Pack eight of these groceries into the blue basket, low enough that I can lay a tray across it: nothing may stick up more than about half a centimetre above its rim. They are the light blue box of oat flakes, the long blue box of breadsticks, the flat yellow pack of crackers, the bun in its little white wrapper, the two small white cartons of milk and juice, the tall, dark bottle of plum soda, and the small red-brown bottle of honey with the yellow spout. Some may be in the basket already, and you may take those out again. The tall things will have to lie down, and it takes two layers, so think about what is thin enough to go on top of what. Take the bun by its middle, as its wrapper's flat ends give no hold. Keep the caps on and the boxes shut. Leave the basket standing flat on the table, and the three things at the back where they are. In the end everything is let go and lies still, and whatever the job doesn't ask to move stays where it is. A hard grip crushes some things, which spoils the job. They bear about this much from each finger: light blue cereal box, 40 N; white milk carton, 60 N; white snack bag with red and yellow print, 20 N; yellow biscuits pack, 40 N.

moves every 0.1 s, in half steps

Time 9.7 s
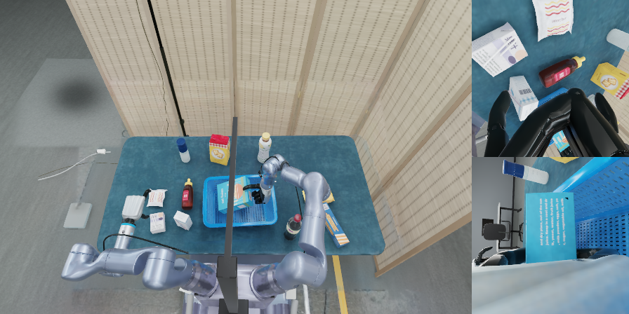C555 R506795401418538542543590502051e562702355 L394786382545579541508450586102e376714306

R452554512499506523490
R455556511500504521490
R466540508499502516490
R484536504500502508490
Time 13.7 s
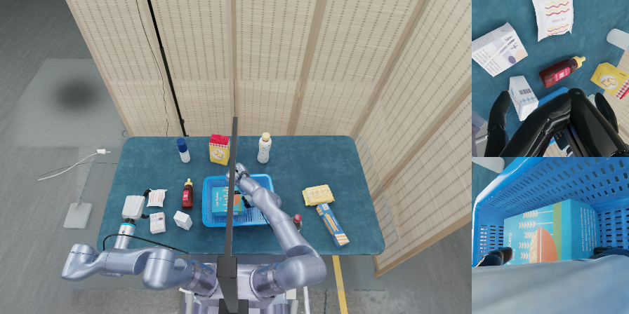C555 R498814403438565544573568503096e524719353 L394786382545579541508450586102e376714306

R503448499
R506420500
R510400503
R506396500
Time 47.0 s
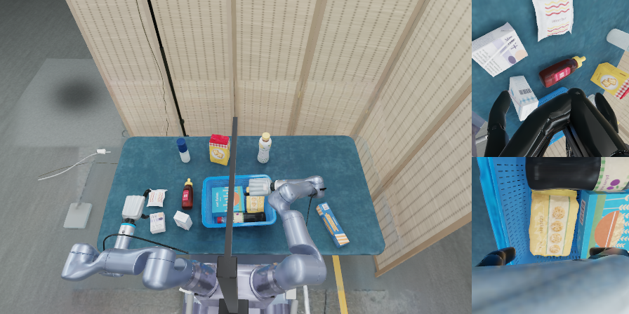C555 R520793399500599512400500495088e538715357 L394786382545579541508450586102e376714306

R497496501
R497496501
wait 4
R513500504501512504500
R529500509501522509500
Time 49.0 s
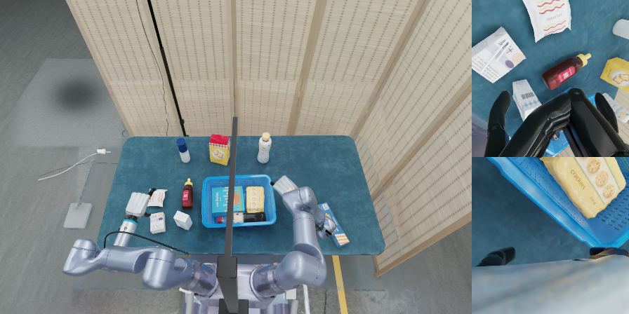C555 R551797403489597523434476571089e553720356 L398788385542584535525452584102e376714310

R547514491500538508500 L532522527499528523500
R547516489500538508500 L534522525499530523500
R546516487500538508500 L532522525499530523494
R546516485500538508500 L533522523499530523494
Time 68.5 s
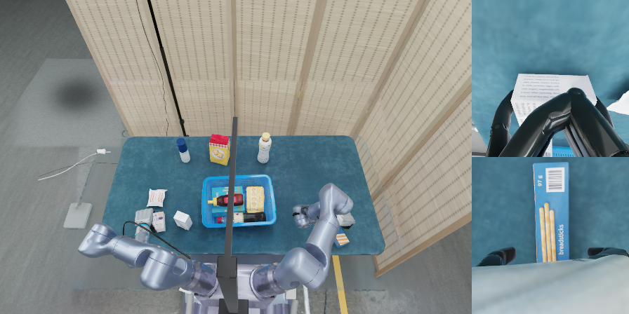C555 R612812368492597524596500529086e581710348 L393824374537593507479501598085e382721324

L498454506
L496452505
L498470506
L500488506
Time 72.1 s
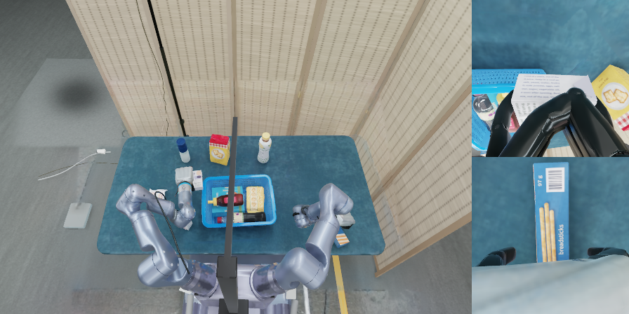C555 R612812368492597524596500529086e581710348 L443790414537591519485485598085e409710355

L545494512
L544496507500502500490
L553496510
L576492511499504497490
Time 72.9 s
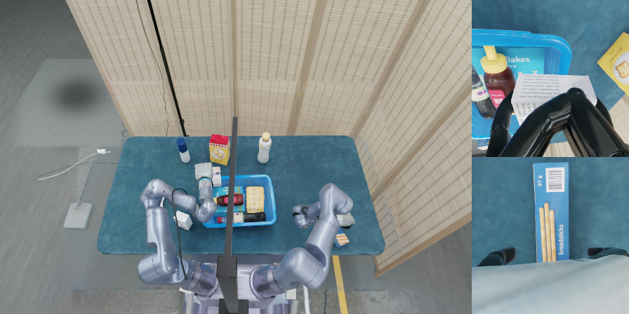C555 R612812368492597524596500529086e581710348 L464788416537591517487486598085e424712361

L547498502
L546500500
L559502497496502501490
L576502496494504498490
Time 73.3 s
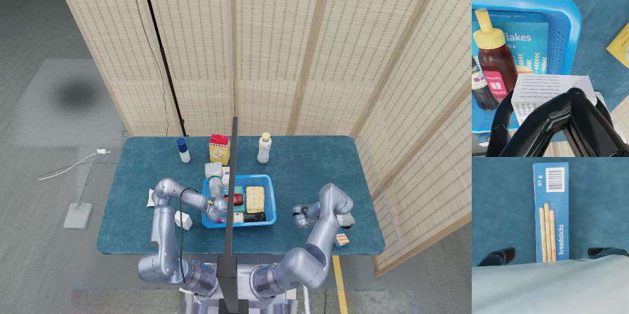C555 R612812368492597524596500529086e581710348 L477787416538592514489489599085e435713362

L546502500
L547504496497502501490
L558506495495502503490
L578506491494504498490
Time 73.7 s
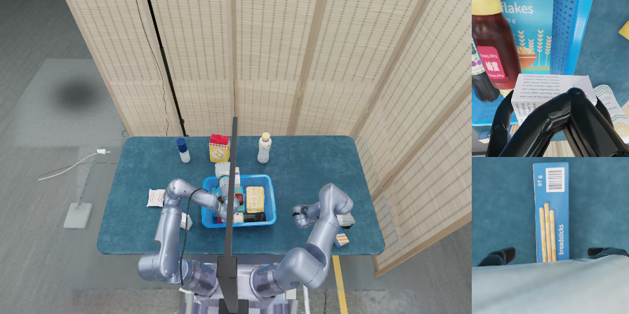C555 R612812368492597524596500529086e581710348 L487788416537592512490491599085e443714362

L548506494
L547510491496502499490
L557514492496502501490
L576516486494504500490
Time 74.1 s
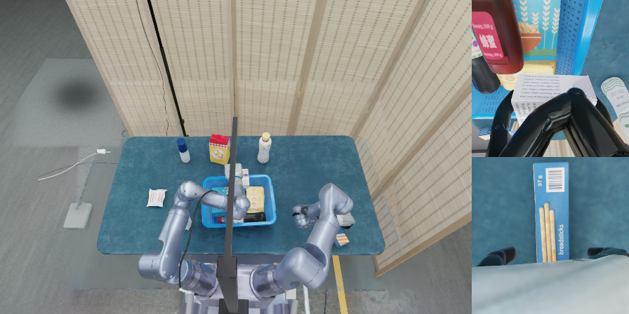C555 R612812368492597524596500529085e581710348 L500790414537592508492494600085e453716360

L547512489
L543518490496502499490
L551528491496502501490
L570536484494504500490
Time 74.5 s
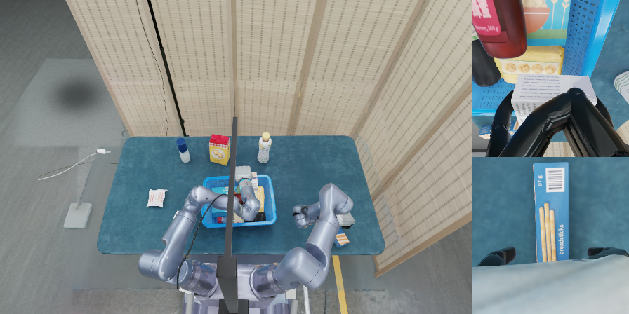C555 R612812368492597524596500529085e581710348 L510794412537593505493497600085e463720357

L543524488
L531532493496502499490
L532550497
L538554491
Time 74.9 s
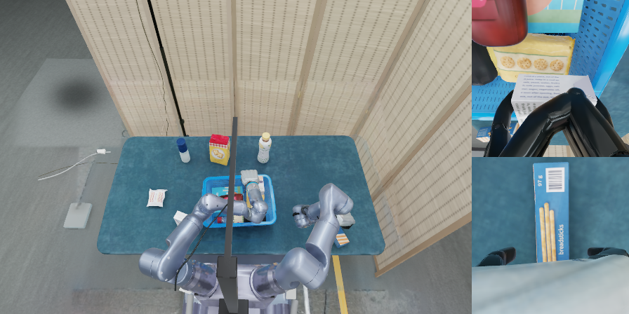C555 R612812368492597524596500529085e581710348 L518802411537593503494499600085e470725352

L524548491498504499490
L511542499
L501536503
L502530501
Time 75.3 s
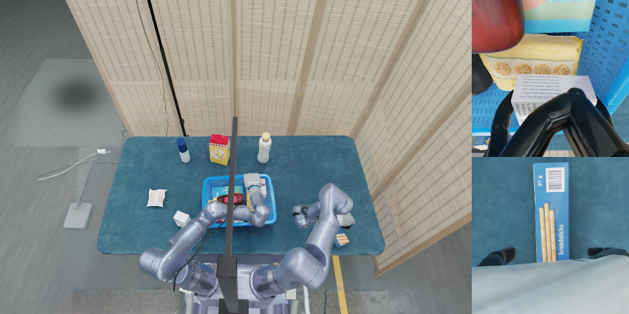C555 R612812368492597524596500529085e581710348 L520808411537593504495498600085e474729348

L501526496496500499519
L500500500500500500519
L500500500500500500514
L501498504500500500505
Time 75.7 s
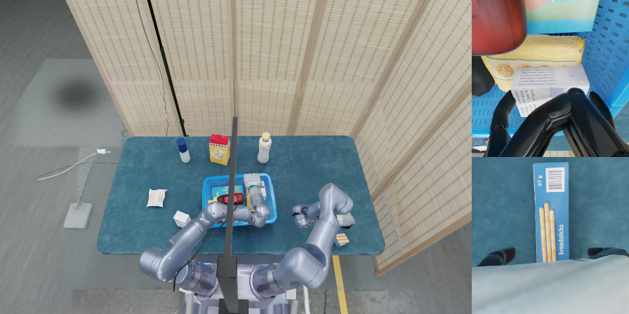C555 R612812368492597524596500529085e581710348 L520809411537593503495498600091e474730347

L500504500
L500504500
L500504500
R499514502 L501476498
R501530504 L499450497
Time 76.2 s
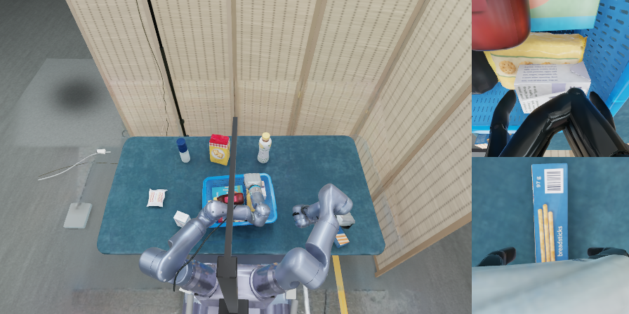C555 R612813369493597525596500529085e580712348 L520806411537593502495499600091e473728349

R499538504 L477438507501492498500
R499536502500498500500 L456444514500486500500
R498524499 L463466512500488500500
R498522499 L457482512500486500500
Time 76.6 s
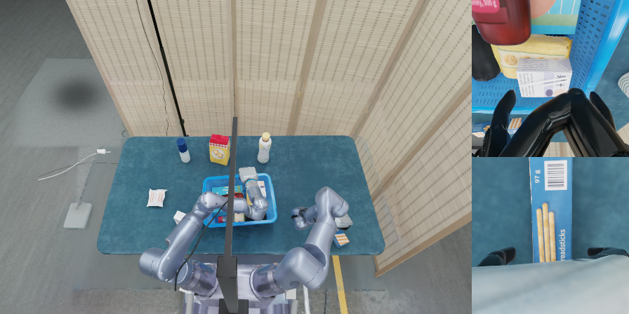C555 R612819369492597525595500530085e579717348 L514796413537593506488499599091e469722354

R501522503 L442490511498482499500
R500526500 L428486517498478499500
R498516499 L455492511498486499500
R498506499498498499460 L453496509500486500500
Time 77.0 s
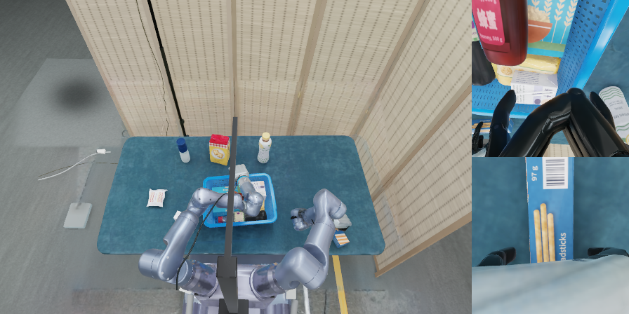C555 R612823370492597525595500530085e578720348 L504794415537593509477500597091e464720356

R500502500498498499460 L441496507499482497500
R500502500500500500460 L423494512500478500500
R500500500500500500460 L453496509500486500500
R498500499500500500460 L455500505498486499500
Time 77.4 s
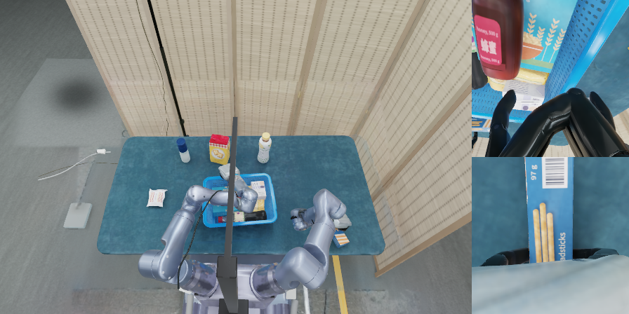C555 R612823370492597524595500530047e578721348 L492793417536592513466500594091e459720358

R498500499500500500460 L440500504498482499500
L422500507500478500500
L455500505500488500500
L453502502500488500500
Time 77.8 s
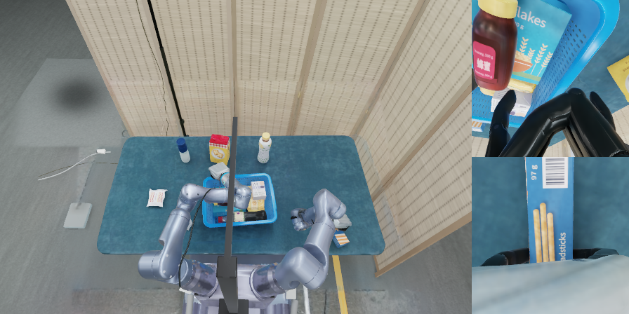C555 R612823370493597524595500530047e578721348 L481793418535592518454501589091e453720360

L439504502500482500500
L421504505500478500500
L453502502500488500500
L452504500500488500500
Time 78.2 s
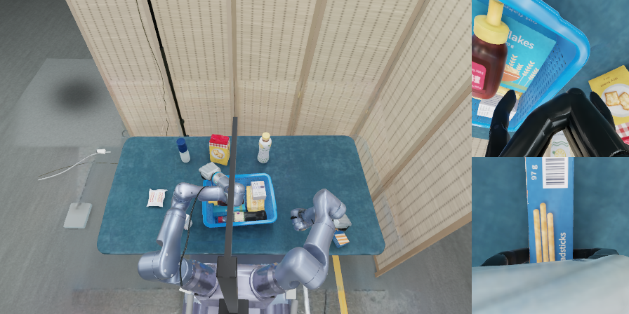C555 R612823370493597524595500530046e578721348 L469793419534592522445501583091e447720361

L440508498498482499500
L420508500500478500500
L452504500500486500500
R500486500 L453506498499488502500
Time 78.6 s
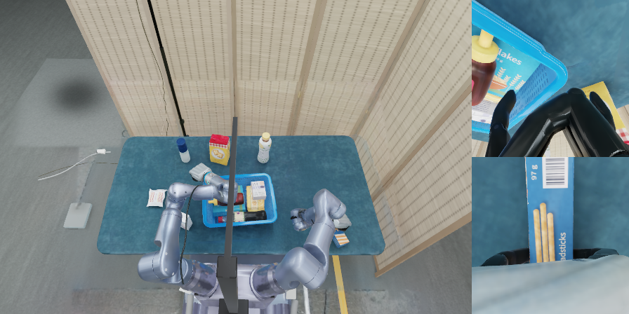C555 R612823369492597524595500530046e578720348 L458795419531591525435501576091e442720361

R500472500 L440508498500484500500
R505460504 L421510497500478500500
R507474504 L453506496500486500500
R505474504 L454508494500486500500
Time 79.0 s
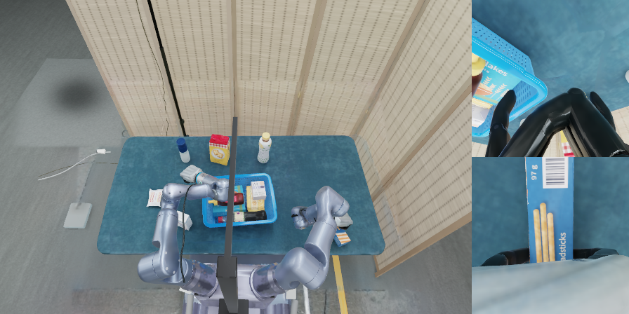C555 R611817369492597524595500530046e579715348 L447796419529591529427501568091e436721361

R501468503 L439512494503482499500
R505460504 L423516493502478501500
R504474501 L453510496500488500500
R504490501 L453510496502488501500
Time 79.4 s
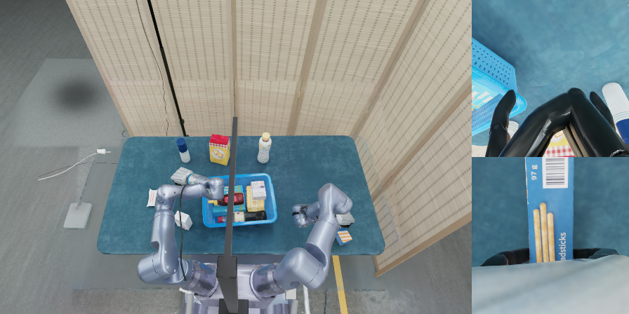C555 R612812370492597524595500530046e580710348 L435798418526591533420501559091e431723360

L442514492503484499500
L426518488502480501500
L454510494502486501500
L456512493500488500500
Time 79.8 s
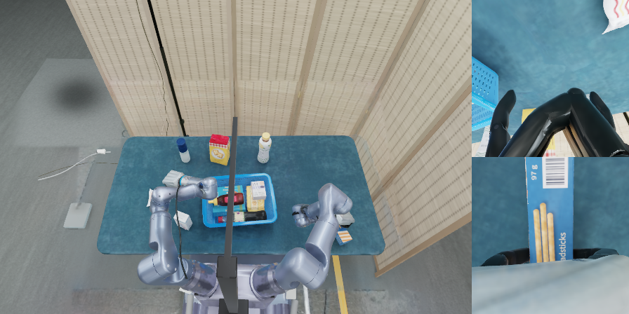C555 R612812370492597524595500530046e580710348 L424801416522590537414500550091e426725359

L442518491503484499500
L425522485504478499500
L455514490502488501500
L457516491502488501500
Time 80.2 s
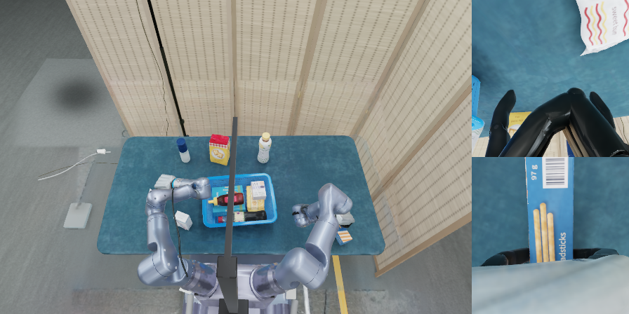C555 R612812370492597524595500530046e580710348 L414804414518589541409500540091e422727357

L445522487503484499500
L429528480503480499500
L458518487503488499500
L460518486502490501500
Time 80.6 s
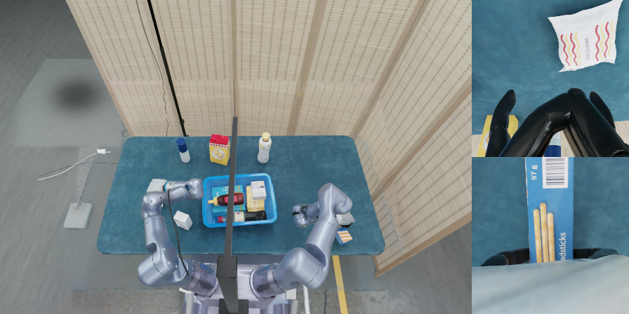C555 R612812370492597524595500530046e580710348 L403808411515588545405500530091e418729355

L452524485504488499500
L448528480503486499500
L459522483503488499500
L480512492500494500500
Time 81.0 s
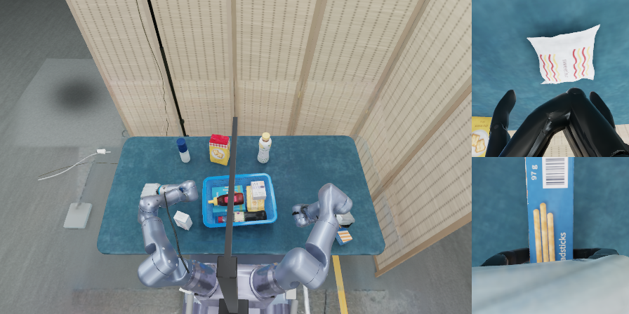C555 R612812370492597524595500530046e580710348 L394812408511587548402500522091e415731353

L481512492500496500500
L481514492502496501500
L478514489502494501500
L483512493
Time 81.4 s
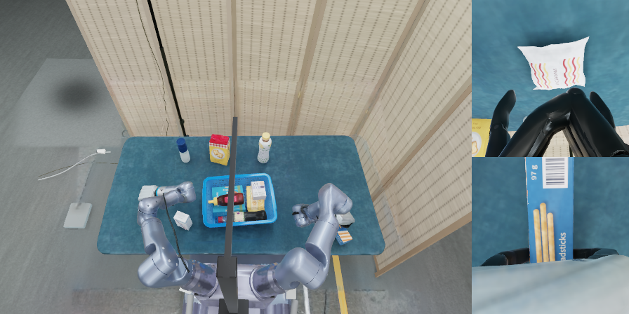C555 R612812370492597524595500530046e580710348 L391814407510586550402500519091e414732352

L485510493500496500500
L487508494
L489508495501496498500
L487508494
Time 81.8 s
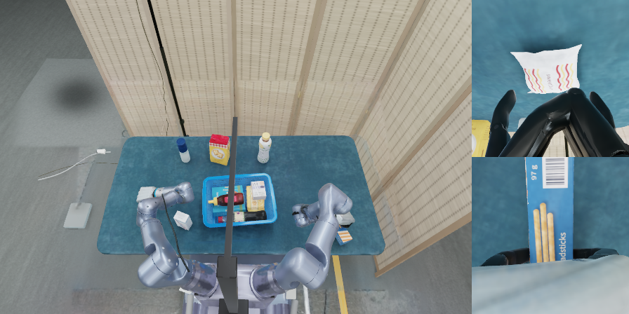C555 R612812370492597524595500530046e580710348 L389816406509586550401500517091e413733352

L489508495
L495504496
hold
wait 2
R480486519499492502490
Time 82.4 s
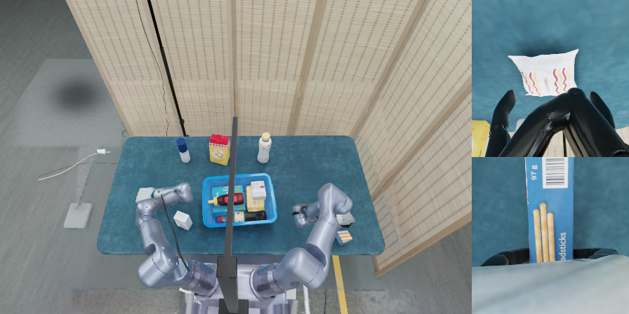C555 R612812370492597524595500530046e580710348 L388816406509586550401501516091e413733351

R458474535499486502490
R460478534499488502490
R460480527499488502490
R455476532499486502490
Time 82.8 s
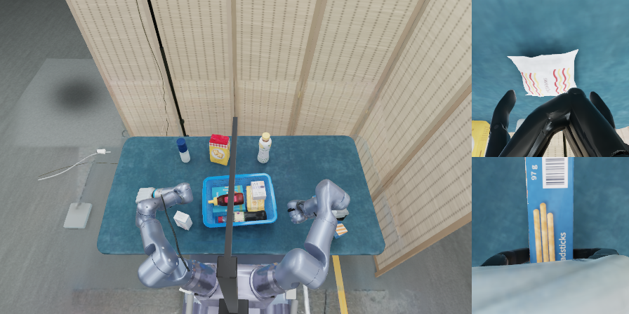C555 R603807377489597522592501540046e577706350 L388817405509586550401501516092e413733351

R445470542499482502490
R463480526499488502490
R461480524501490503490
R451476529499486502490
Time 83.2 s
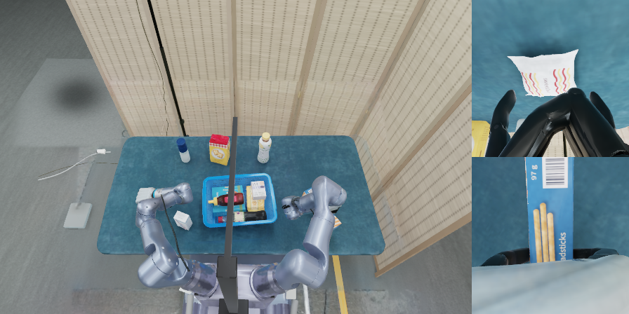C555 R594802383486597521587503549046e573701351 L388817405509586550401501516092e413733351

R441472541501482503490
R461482526501488503490
R460484521500488500490
R450480526500486500490
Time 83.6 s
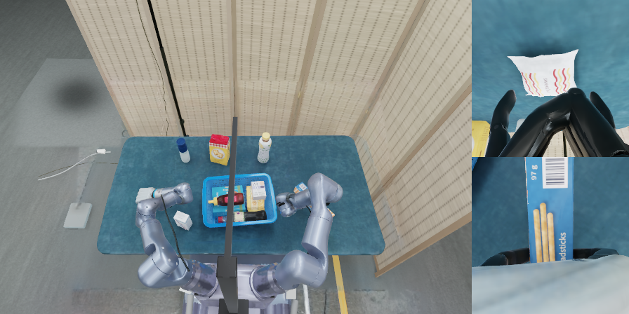C555 R585797389483597520582503557046e569698353 L388817405509586550401501516092e413733351

R436476537501482503490
R457484522501488503490
R456486520501488503490
R444486525499484502490
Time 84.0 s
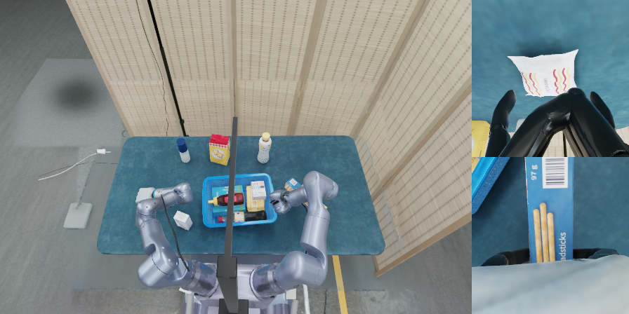C555 R577794393481596518577503564046e565695354 L388817405509586550401501516092e413733351

R432480531501480503490
R454488519501488503490
R453492517500486500490
R443490522500482500490
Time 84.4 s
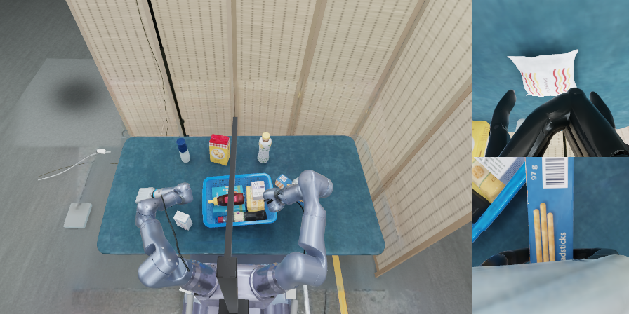C555 R565790399478596516568503573046e560693355 L388817405509586550401501516092e413733351

R429488528501480503490
R452492519502486501490
R449496516500486500490
R438498518498482499490
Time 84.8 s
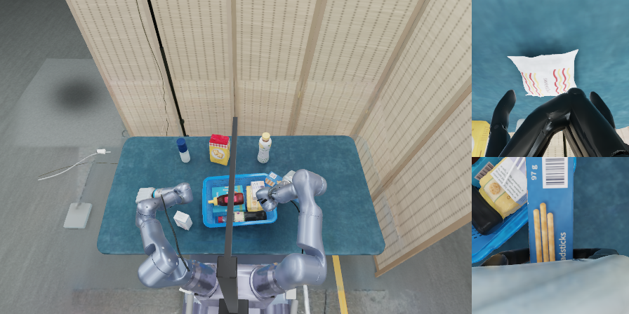C555 R554788403477596514559502580046e555693355 L388817405509586550401501516092e413733351

R424496523499480502490
R450498514499486502490
R450500512502486501490
R437500514500482500490
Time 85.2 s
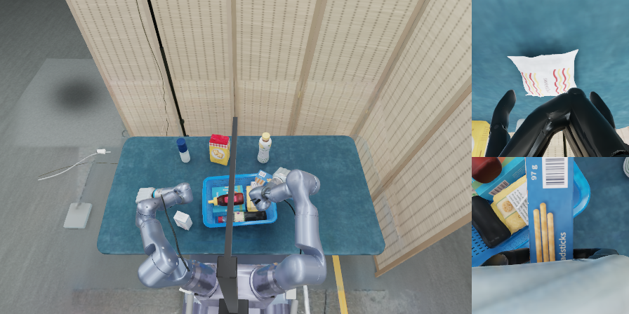C555 R543788407475596512550502586046e550693356 L388817405509586550401501516092e413733351

R424500516500476500490
R448500513500484500490
R449506509500486500490
R436506510500482500490
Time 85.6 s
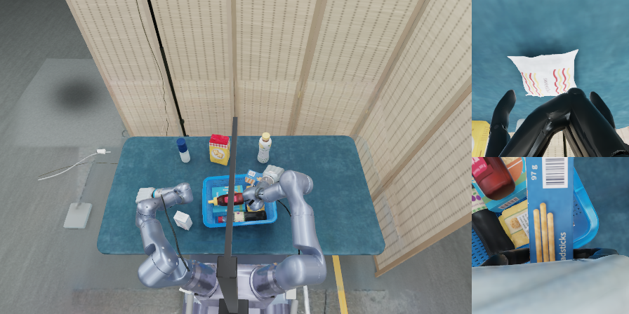C555 R533788410475596510541502591046e546694356 L388817405509586550401501516092e413733351

R422506509498476499490
R447504509500484500490
R448506507500486500490
R436508505500482500490
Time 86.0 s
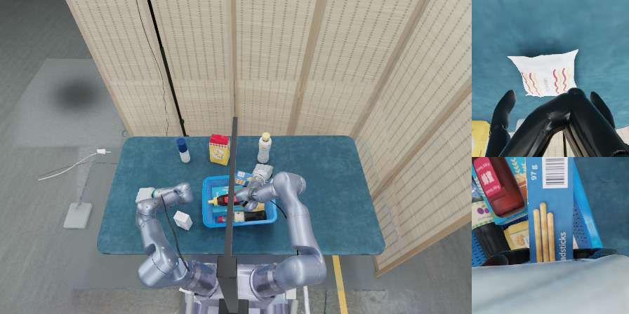C555 R519789412474597506528502596046e540695356 L388817405509586550401501516092e413733351

R421508505499478502490
R447508502498484499490
R447508502500484500490
R434508503500482500490
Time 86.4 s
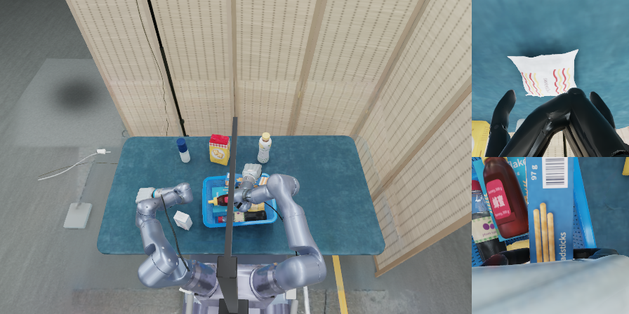C555 R507790413474597503516502599046e535697356 L388817405509586550401501516092e413733351

R422510501500478500490
R446508500500484500490
R448508499500484500490
R435508499502482501490
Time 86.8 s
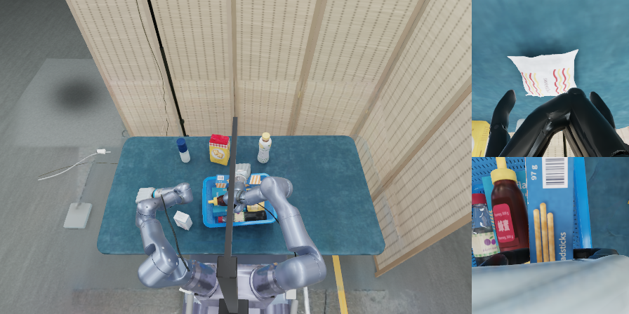C555 R496791414474597500504501600046e530699355 L388817405509586550401501516092e413733351

R421508497502478501490
R451506495500486500490
R473526498500492500490
R482548499500494500490
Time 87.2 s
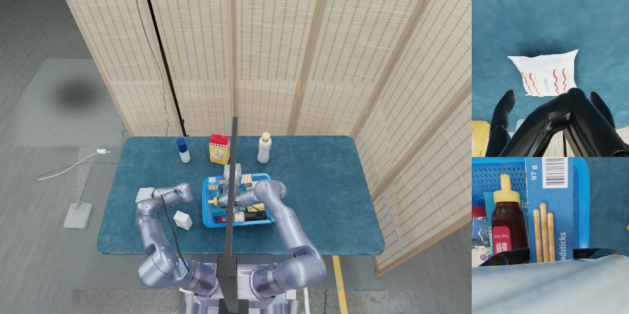C555 R487794414474597499495500600046e525703354 L388817405509586550401501516092e413733351

R485560493
R497554495
R501542498
R499534496
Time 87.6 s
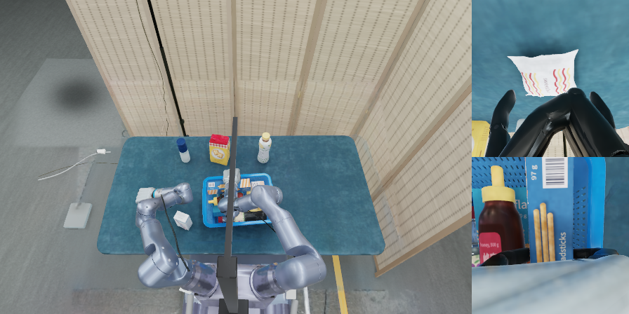C555 R486804414474597499494500600046e523711354 L388817405509586550401501516092e413733351

R499518497500498500521
R499508497500498500521
R498504499500500500514
R499504497497500501505
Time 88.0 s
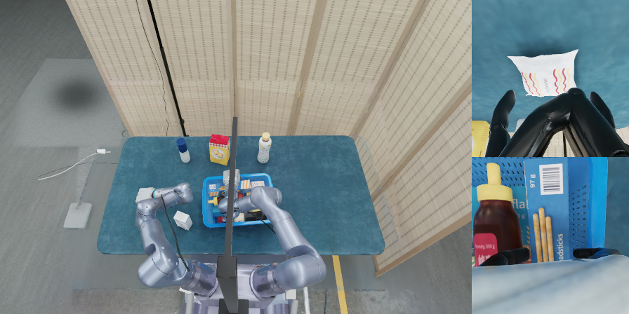C555 R486805414474597499494500600052e523712354 L388817405509586550401501516092e413733351

R499504496
R499504496
R499502497
R503482499
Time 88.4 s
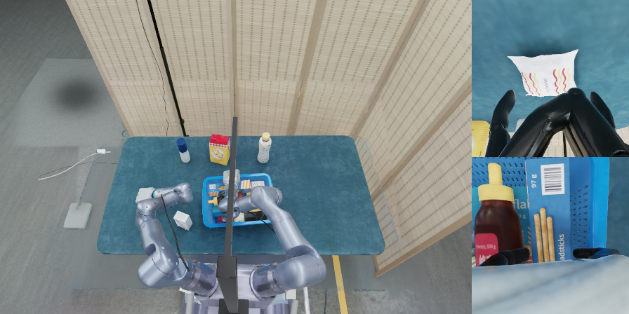C555 R486805413474597498494501600053e524711354 L388817405509586550401501516092e413733351

R504460499
R507442504502500501508
R505440504502500501508
R503444503500500500537
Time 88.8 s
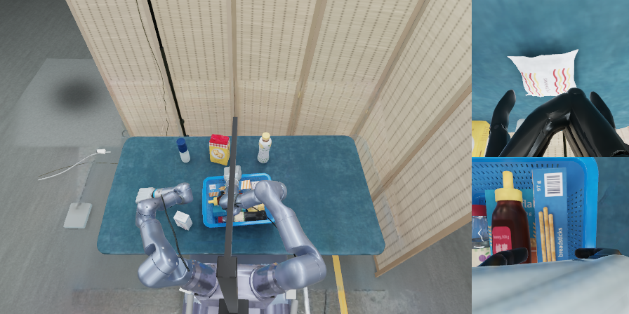C555 R487794413474597498493501600066e526703355 L388817405509586550401501516092e413733351

R501446503500502500535
R500468500502502501516
R497490501502500501505
hold
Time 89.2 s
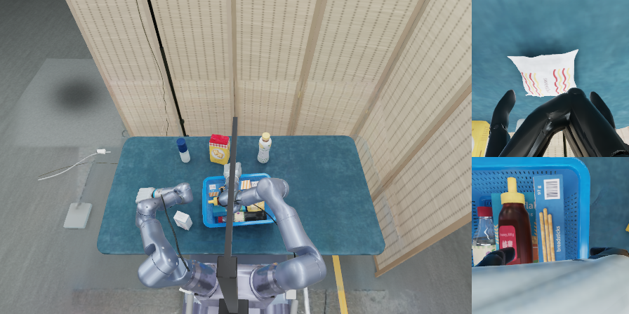C555 R487789414474597498494500600090e528698355 L388817405509586550401501516092e413734351

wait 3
R528492496497496501500 L499512504502498501500
R559486493496494505500 L500524508
R554486502 L504522508
R551490499501498504500 L505518506
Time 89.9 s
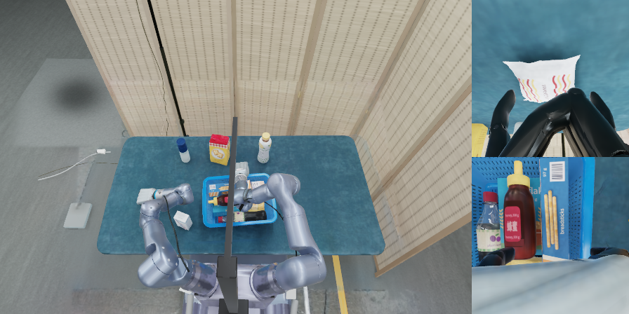C555 R495787412471596496491502600090e537694356 L387820406508586551401500515092e416736351

R558490489500494508500 L500518506
R580488493498496506500 L502522507
R549490498 L503512505
R545494495503500503500 L505514506
